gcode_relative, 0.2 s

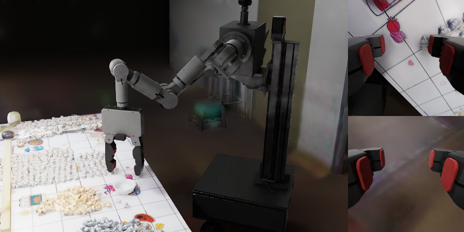R 701 -421 -41, 74 -3 -68, 0 -100 5, 106. L 424 726 24, 1 1 -100, 100 7 1, 106. Base. Head 52 37. Camera -350 2121 855, 34 -88 -34, -93 -36 0

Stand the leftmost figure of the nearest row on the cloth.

T2 G91 G1 X-15.5 Y-1.9 Z0.2
